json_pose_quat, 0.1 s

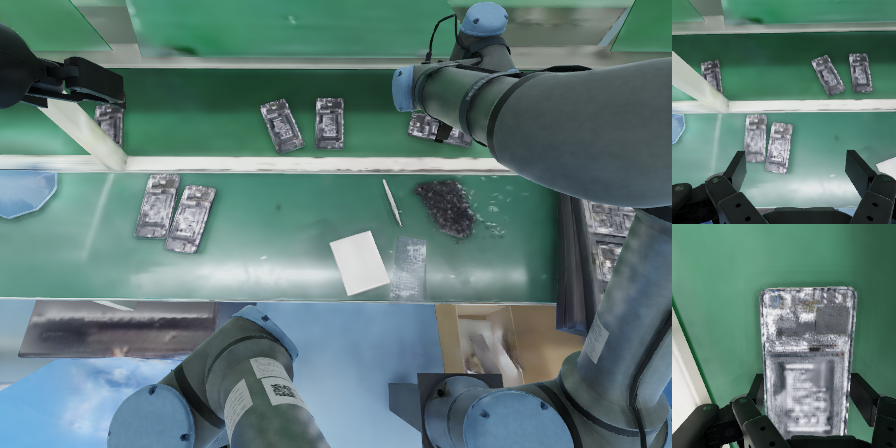R 669 -265 -3, 0 0 -100, 97 -24 0, 75. L 375 303 418, 47 2 -88, 1 -100 -2, 88. Camera 76 -4 749, 39 1 -92, 1 -100 -1
{"right": {"position": [0.669, -0.265, -0.003], "rotation": [0.001, -0.788, -0.616, 0.000], "gripper": 0.075}, "left": {"position": [0.375, 0.303, 0.418], "rotation": [0.009, -0.970, -0.002, -0.244], "gripper": 0.088}}

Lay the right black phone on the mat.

{"right": {"gripper": 0.035}}
